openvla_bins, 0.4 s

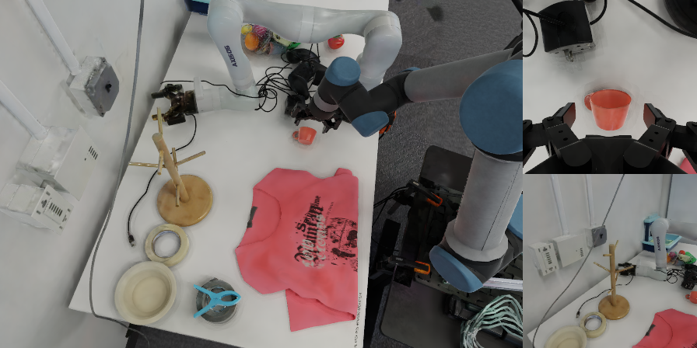R 153 -149 1148, -15 34 93, 96 27 6, 78. Camera 1026, 0 -45 -89

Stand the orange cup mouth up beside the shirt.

127 132 139 128 128 128 234
